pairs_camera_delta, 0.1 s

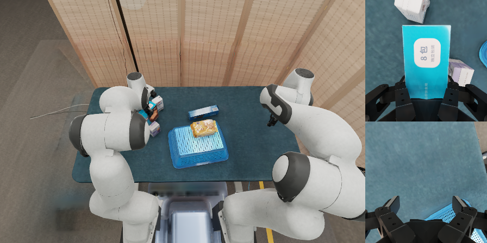R 461 -17 1009, -1 51 86, -38 79 -48, 85. L -228 -48 1188, 0 51 86, 84 47 -28, 47. Camera 1125, 0 -52 -86

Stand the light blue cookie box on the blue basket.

R: position x=+0 y=+0 z=+0 rotation rx=+0.1 ry=+0.0 rz=+0.0 grip=-1 | L: position x=+0 y=-33 z=-58 rotation rx=-0.2 ry=-0.2 rz=+0.0 grip=-1
